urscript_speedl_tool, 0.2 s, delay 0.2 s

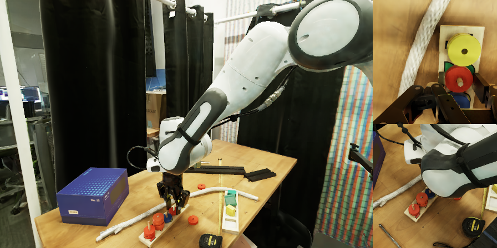R -56 467 576, 1 100 -1, 82 -1 -57, 36. Camera 495, 0 24 97, 100 2 0

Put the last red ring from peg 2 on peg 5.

speedl(in_tool([-0.002, 0.004, -0.099, -0.01, 0.00, 0.00]), a=5)
rq_move(182)
